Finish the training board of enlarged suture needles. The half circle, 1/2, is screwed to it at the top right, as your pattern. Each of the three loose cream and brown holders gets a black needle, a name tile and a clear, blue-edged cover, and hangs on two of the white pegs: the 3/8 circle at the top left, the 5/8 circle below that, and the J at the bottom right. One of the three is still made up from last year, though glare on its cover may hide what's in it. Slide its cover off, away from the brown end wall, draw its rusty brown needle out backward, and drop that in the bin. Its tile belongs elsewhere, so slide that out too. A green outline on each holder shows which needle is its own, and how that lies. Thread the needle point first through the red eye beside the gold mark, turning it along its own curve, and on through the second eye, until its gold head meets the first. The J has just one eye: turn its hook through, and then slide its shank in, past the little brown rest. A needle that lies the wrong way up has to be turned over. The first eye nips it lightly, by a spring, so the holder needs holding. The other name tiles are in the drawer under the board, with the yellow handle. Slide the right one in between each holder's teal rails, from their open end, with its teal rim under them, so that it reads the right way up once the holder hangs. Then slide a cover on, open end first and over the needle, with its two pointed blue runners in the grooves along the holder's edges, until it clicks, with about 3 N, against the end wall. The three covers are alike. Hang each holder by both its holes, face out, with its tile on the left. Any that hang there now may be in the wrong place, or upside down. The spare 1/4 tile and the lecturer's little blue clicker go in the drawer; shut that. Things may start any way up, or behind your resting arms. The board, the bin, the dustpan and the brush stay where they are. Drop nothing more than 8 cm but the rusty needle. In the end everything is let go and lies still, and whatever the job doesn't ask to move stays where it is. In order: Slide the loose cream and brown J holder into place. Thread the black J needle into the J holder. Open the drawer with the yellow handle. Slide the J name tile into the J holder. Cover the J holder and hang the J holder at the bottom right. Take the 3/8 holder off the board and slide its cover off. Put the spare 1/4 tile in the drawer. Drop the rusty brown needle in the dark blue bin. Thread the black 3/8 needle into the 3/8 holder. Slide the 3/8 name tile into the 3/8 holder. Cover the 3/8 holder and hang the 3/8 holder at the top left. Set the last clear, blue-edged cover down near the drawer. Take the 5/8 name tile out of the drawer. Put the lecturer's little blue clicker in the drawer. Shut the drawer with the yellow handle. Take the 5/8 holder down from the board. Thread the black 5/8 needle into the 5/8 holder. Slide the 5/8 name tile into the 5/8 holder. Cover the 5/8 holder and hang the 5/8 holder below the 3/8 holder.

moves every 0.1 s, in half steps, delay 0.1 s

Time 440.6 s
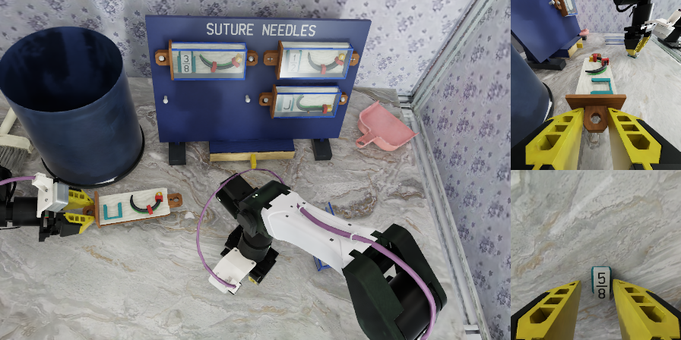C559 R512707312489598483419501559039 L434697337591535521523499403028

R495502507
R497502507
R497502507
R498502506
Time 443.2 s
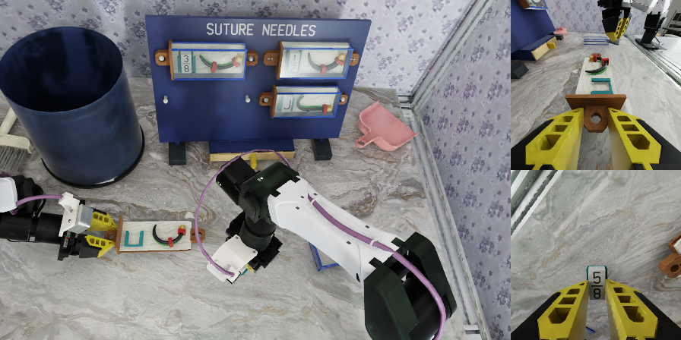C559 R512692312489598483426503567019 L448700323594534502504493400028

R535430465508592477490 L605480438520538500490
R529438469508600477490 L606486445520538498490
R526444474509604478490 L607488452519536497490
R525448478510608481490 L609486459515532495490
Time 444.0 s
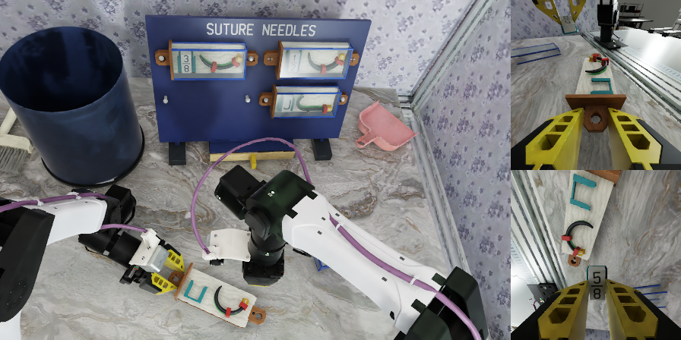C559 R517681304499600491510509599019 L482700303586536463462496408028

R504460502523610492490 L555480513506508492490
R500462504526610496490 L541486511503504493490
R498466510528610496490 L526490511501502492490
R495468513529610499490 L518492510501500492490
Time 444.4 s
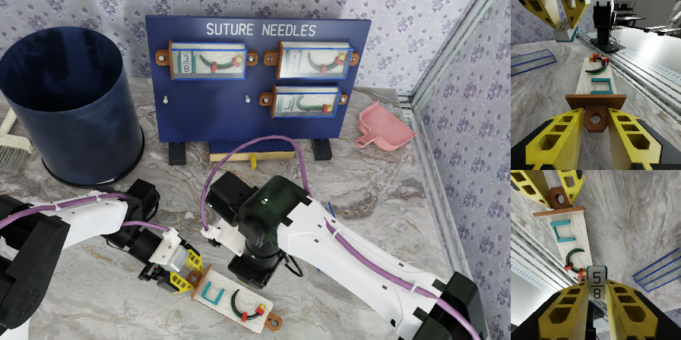C559 R516680303503600496558501582019 L489698303583537459456498410028

R490472519532610503490 L513490510503498493490
R486478522532610503490 L512490507503498493490
R479486528533612505490 L512490507503498493490
R470494535534612508490 L512490507504500491490
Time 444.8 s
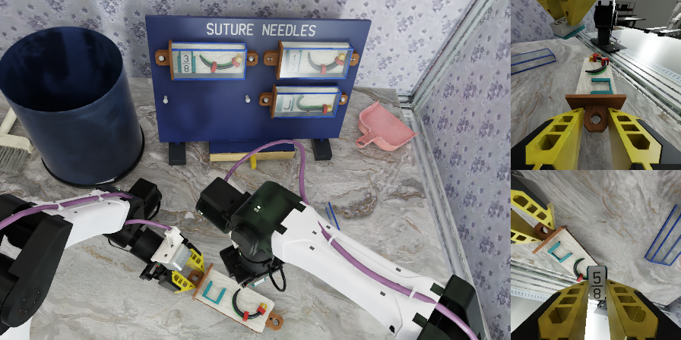C559 R514678303506600502590494542019 L490698304583537459457497410028

R463506541535610510490 L511490505504500491490
R458514547534608512490 L509490504503500493490
R455516550535598515490 L506492502502500494490
R454518552535590515490 L502494501
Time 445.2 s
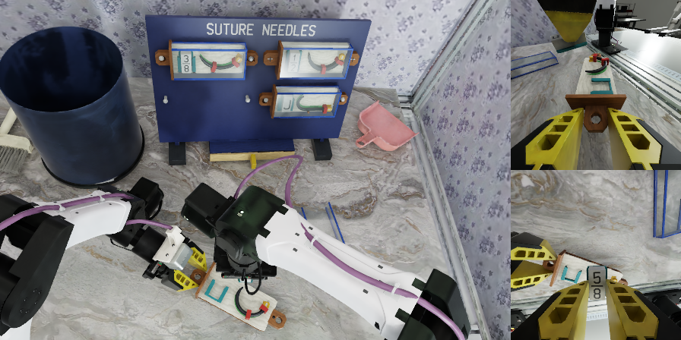C559 R510682305509599507599492492019 L491698304584535459457499410028

R462526543531568513490 L500496500
R472532536526548511490
R484530528523530508490
R496532520516518503490
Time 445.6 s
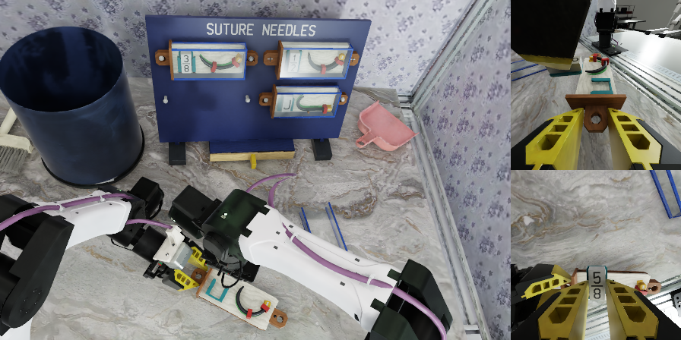C559 R506687309508599512592497461019 L491697305585534459457500410028

R499522517515510500490
R497510516515506500490
R497504516515504500490
R500502515513502499490
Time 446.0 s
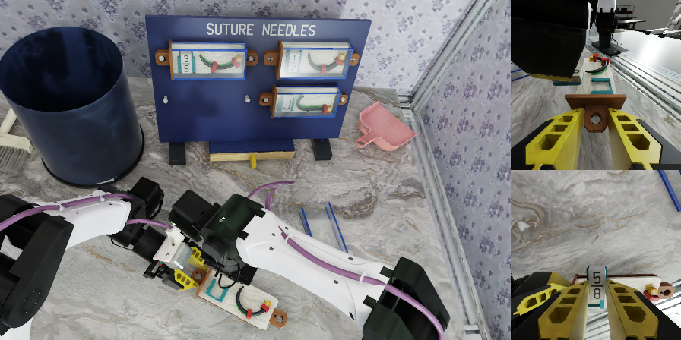C559 R505690309508599513590499456019 L491697305585534459457500410028

R501502513513500499490
R501502513514500497490
R502500512512500498490
R499494508509500499490
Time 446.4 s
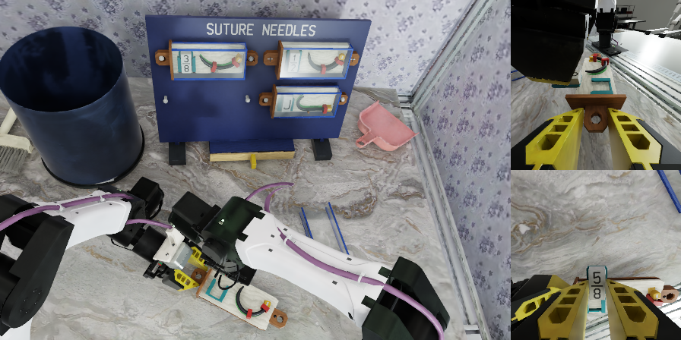C559 R505691310509598516590499456019 L491697305585534459457500410028

R499494506
R501494503
R500494500
R501496498
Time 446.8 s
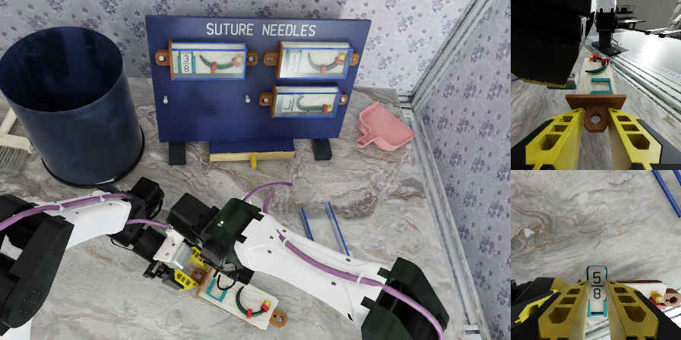C559 R505691311509598519589500455019 L491697305585534459457500410028

R501496498
R501496498
R499494497
R501494498
R501496498
R501496498
R501496498
R500496500
R500496500
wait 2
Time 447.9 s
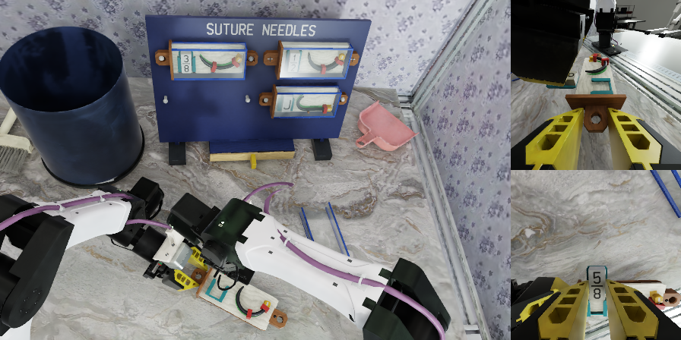C559 R505690311509598519589500455019 L491697304585534459457500410028

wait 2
R495504496
R491510492501498498490
R488514486
R487520484503498497490
R488520486
R491516490
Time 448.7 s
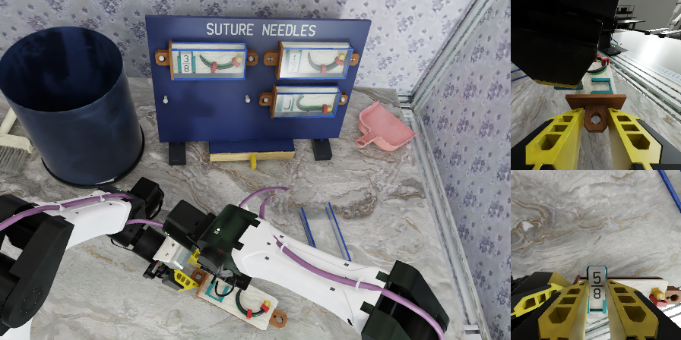C559 R504692308509598519591499458019 L491697304585534459457499410028

R492512499
R497510503
R498508506
R499508506
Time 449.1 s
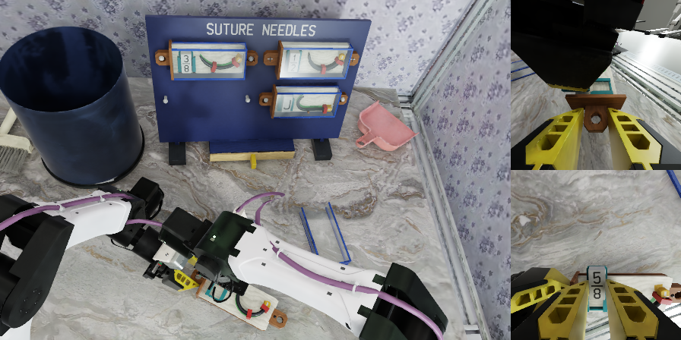C559 R503692307509598519590500457019 L491697304585534459457499410028

R499508506
R499508506
R498508504
R499506502
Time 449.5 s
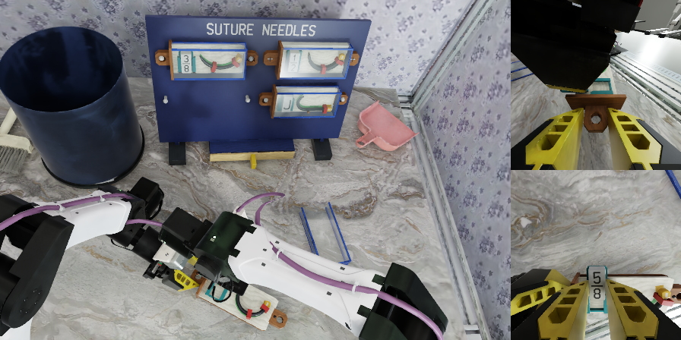C559 R503692308509598520590501457019 L491697304585534459457499410028

R499506502
R500506500
R500506500
R500506500
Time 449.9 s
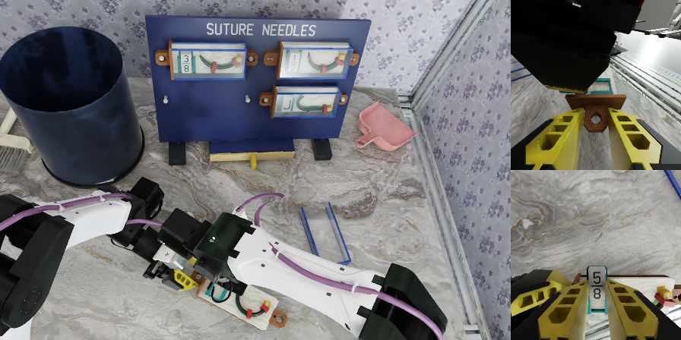C559 R503692308509597521590501456019 L491697304585534459457499410028

R500506500
R500506500
R500506500
hold
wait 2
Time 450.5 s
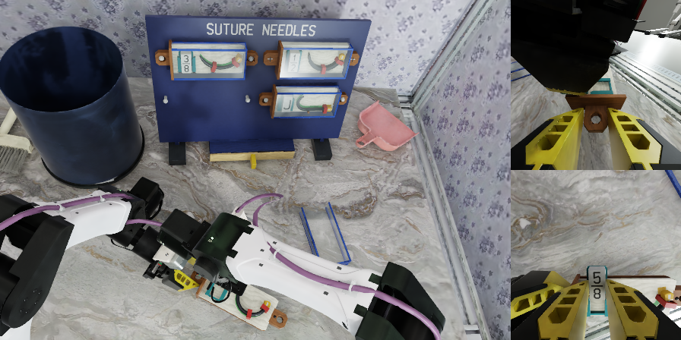C559 R503693308510597521590500456019 L491697304585534459457499410028

hold
R498502495
R496504490
R494504482
R494504478
R493502475497502501490
R492500473495502502490
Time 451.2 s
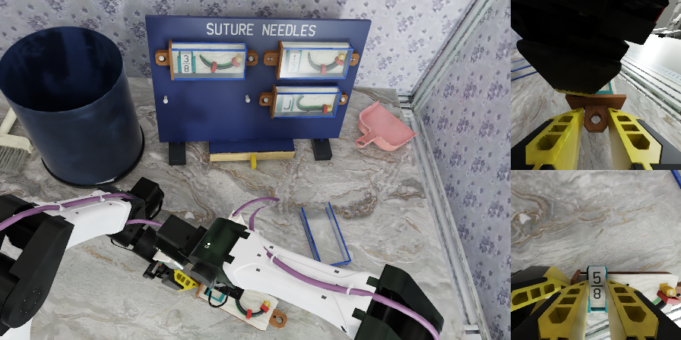C559 R502694306510597522590500457019 L491697304584535459457499410028

R490498467493502501490
R489498465493502501490
R488498467494502504490
R488498467494502504490
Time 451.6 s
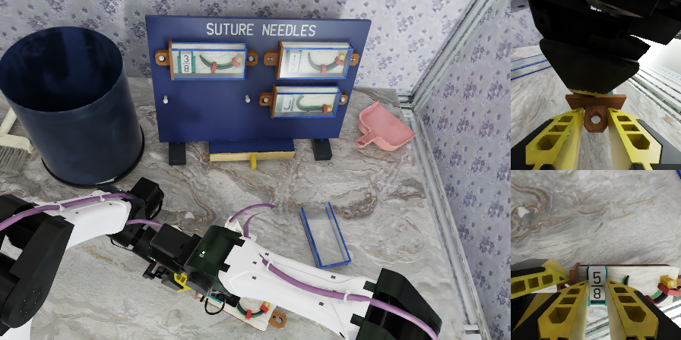C559 R500694302510597522590500457019 L491698304584535459457499410028

R491498475494504504490
R494498478494502504490
R496498483492500503490 L503498503
R497498486492500503490 L503498503
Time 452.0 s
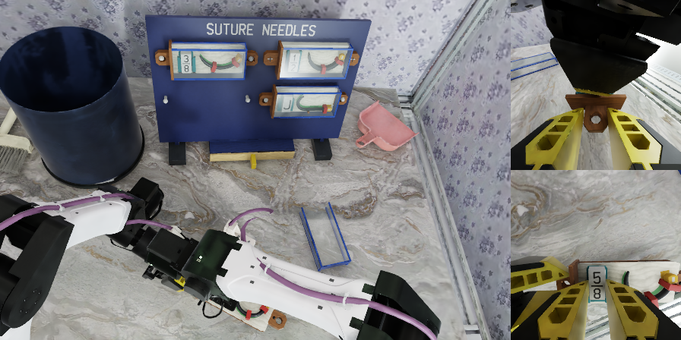C559 R500694302510597522589501455019 L491697304584535459456499410028

R497498486492498503490 L503498503
R497498486492498503490 L501498503
R497498486492498503490 L501498503
R497498486492498503490
R497498486492498503490
R497498486492498503490
R497498488495498502490
R498498488495500502490
R498498488
R498498490
R501496494 L502496501
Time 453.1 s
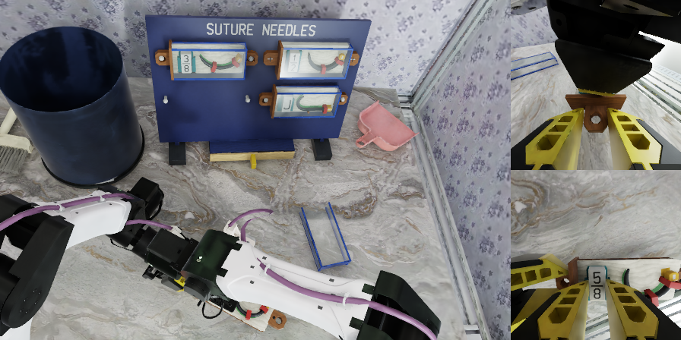C559 R499694301509598519590501455019 L491698304584535459456499410028

R504496500 L502496501
R504496502
R506496502
R506496502
R504496502
R504496502
R504496502
R504496502
R504496502
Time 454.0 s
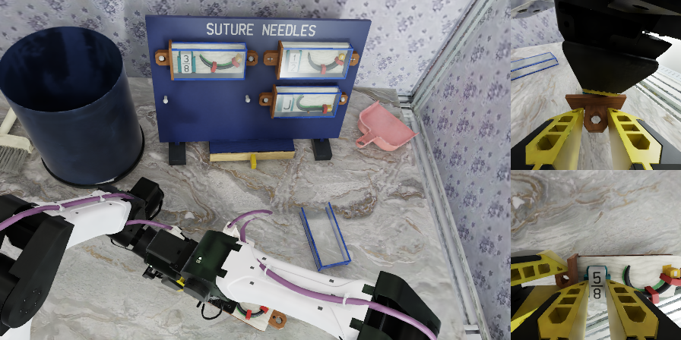C559 R499694300509598519590501456019 L491698304584535459456500410028

R504498502
hold
hold
hold
R502500501501500498514
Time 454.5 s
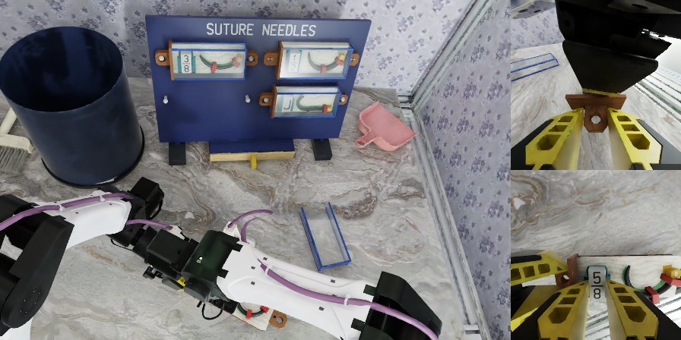C559 R499694300509598519590501456019 L491697304584535459456500410028

R502500501500500500506
hold
R491500505 L499504497
R494502504 L499504497
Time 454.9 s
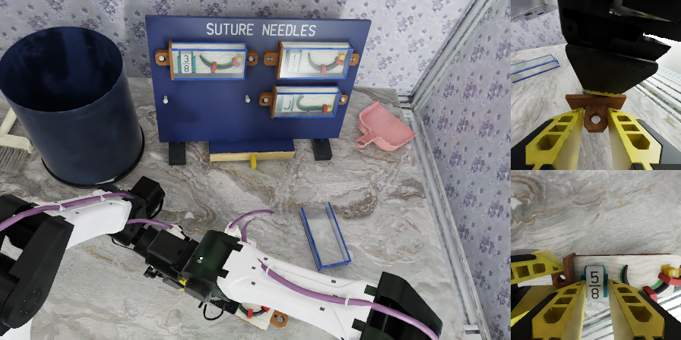C559 R500693300510598519590499456025 L492697305585534459456500410028

R494502504 L499504497
R494502504 L497504497
R499488502500500500500 L497504497
R503474499 L496504498
R503446499 L499504497
R503420499500502500500 L499506497
R518420510498500504508 L497508497
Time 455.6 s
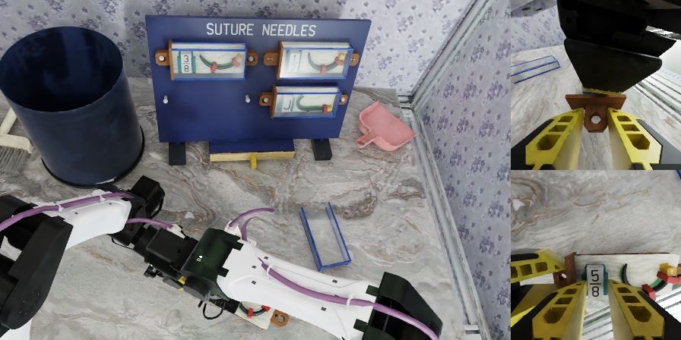C559 R500690300510598519590499456025 L492696305585534459456501410028

R537434516498498506508 L497508497
R577470539496486505526 L497508497
R603500563497476507522 L497508497
R626522577499462506531 L497508497
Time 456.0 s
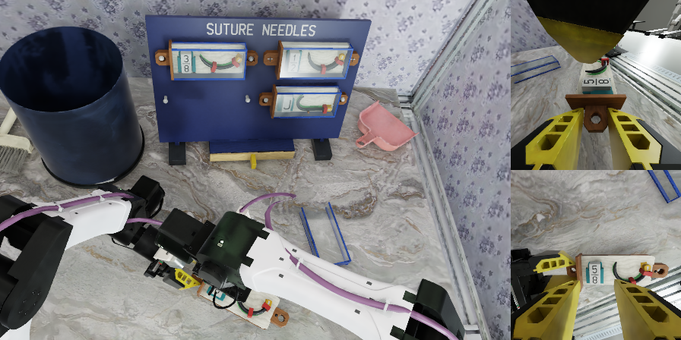C559 R506681303506598519590503456048 L492696305585534459457501410028

R616528586504450510520 L497508497
R601524589511438511523 L497508497
R595522593517432511513 L497508497
R592520591521428507507 L497508497
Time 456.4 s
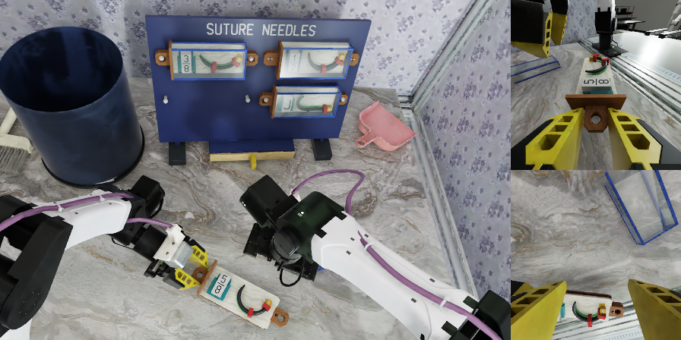C559 R530686314502599516595503469082 L492696305585534459457501410028

R590518590524428504500 L497508497
R578514583526432500500 L497508497
R567510576527436498500 L499506497
R552506566525442498500 L498506499
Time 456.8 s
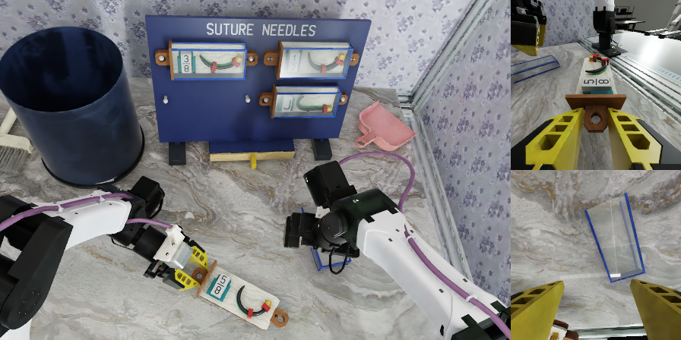C559 R548691324498598520600503494085 L492696304585534459457500410028

R542502559525448498500 L500504500
R527500548520458498500
R519498538518466499500
R506496531515476500500
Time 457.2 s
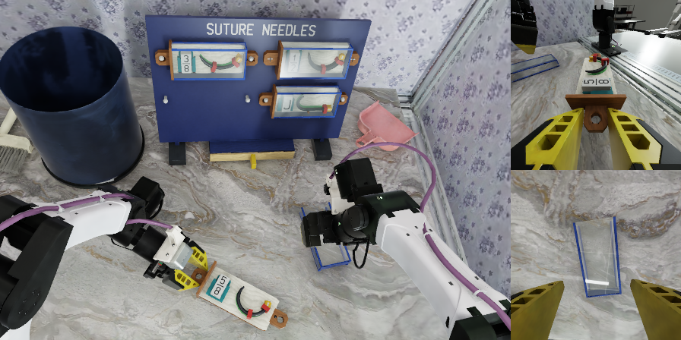C559 R556693329496597525599500515085 L492697304585534459456500410028

R500498526513484501500
R497496523512490503500
R497496523509494504500
R498496521509496504500
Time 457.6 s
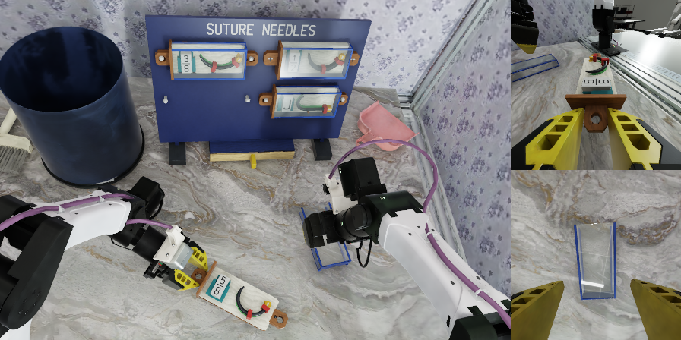C559 R557693330495596526598499522085 L492697304584535459456500410028

R498496521508496506500
R499498517507498505500
R499498513506498502500
R498500506
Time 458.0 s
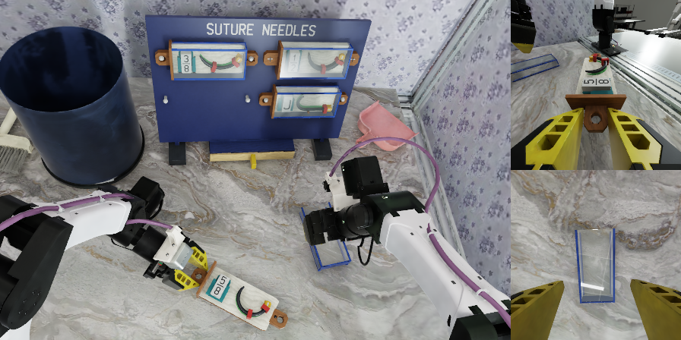C559 R557692332494595529597500523085 L492697304584535459456500410028

hold
hold
hold
hold
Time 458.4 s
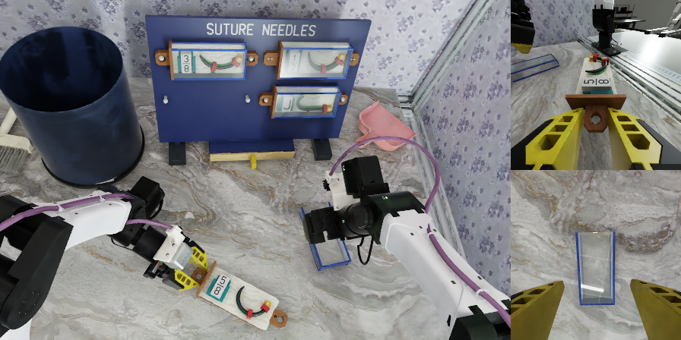C559 R557692333493595530597500524085 L492697304585535459456500410028

R498522506502500501500
R496542514
R496560516
R495570517502498501500
R495562511500498500500
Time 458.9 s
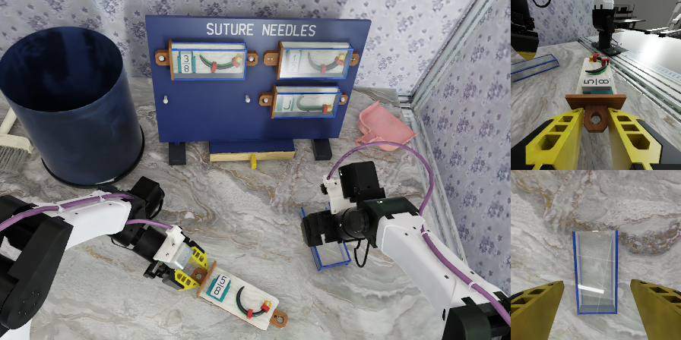C559 R557698334493595531597500524085 L492697304585535459456500410028

R497550507
R498526510
R499516508
R498510506
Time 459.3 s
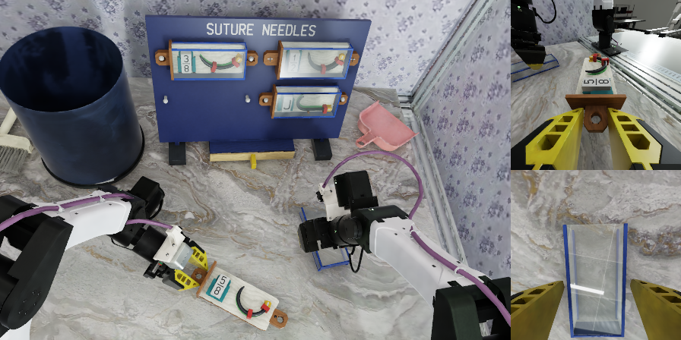C559 R557705334493595531597500524085 L492697304585535459456500410028

R498510504
R500512500
R501512498
R499510497
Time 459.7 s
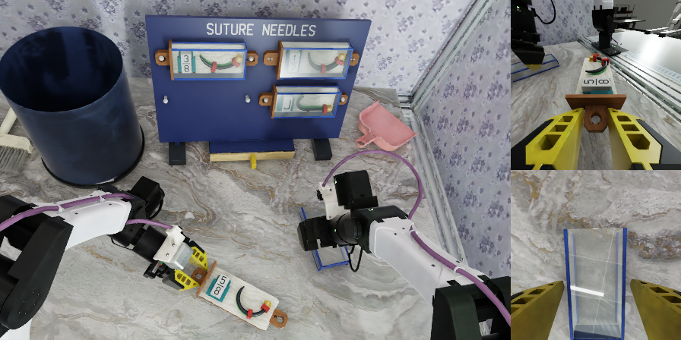C559 R557705335492594532597500524085 L492697304585535459456500410028

R499506497
hold
hold
R500502500498500499472
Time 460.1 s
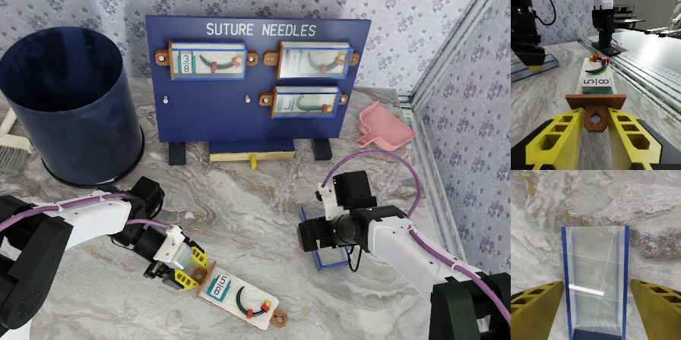C559 R557706334493595531597500524085 L492697304585535459456500410028

R500500500498500499472
R500500500498500499485
R502500501498502499488
R502500501498502499488
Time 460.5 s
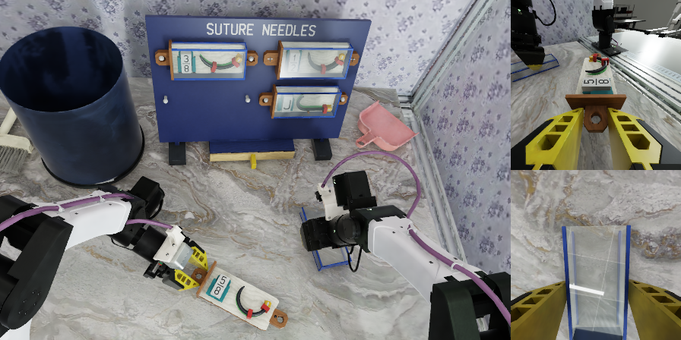C559 R557706334492595531597500524070 L492697304585535459457500410028

R502500501498500499488
hold
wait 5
R501482492496500500490 L500500511511494494490
R502462486494502499490 L500500520522488490490
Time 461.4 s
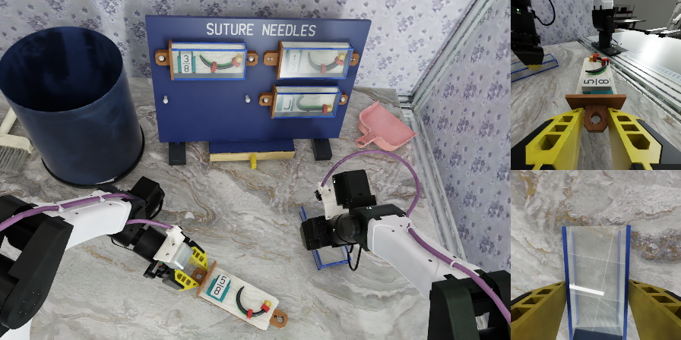C559 R557706335493595531597500524070 L492697304585535459457500410028

R500424485493502501490 L500496522522478490490
R499390487 L501476533524472490490
R492372492499482502490 L504458547524466489490
R487372490497460501490 L504456556524462490490
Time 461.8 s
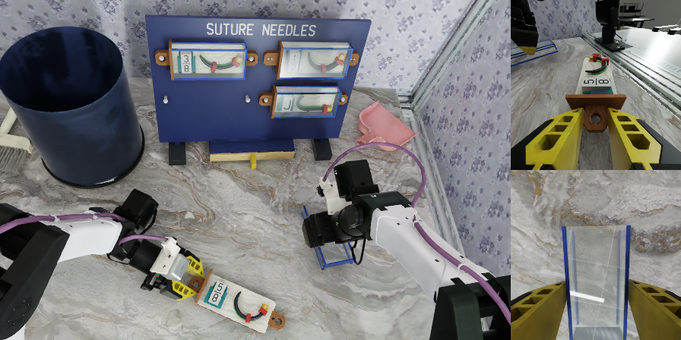C559 R557698334493597525597500525070 L490701302588535467465501406028

R481396483492436499490 L503462555518458493490
R482416477489418495490 L501464555518456494490
R481442472486408496490 L500460561520452493490
R481462472486400496490 L499454565523446492490
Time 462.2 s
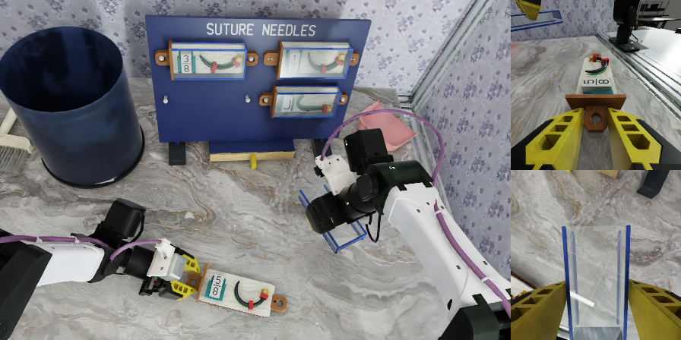C559 R554681336488597522586499551070 L489702304592536483482500402028

R480476474489396500490 L495452568521438492490
R477480477492394503490 L494448569519432491490
R476490481496394509490 L495444568518436488490
R474496485497392512490 L499442565518440488490
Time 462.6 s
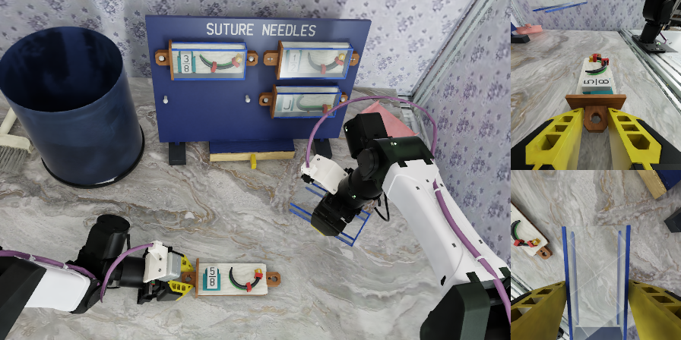C559 R551678335482598509551501586070 L486704306592539507509496400028

R475512483500394515490 L503440555518452488490
R476522485503396519490 L504440547518462488490
R478530486505406519490 L505440544521474487490
R480532491507416518490 L504442541524482489490
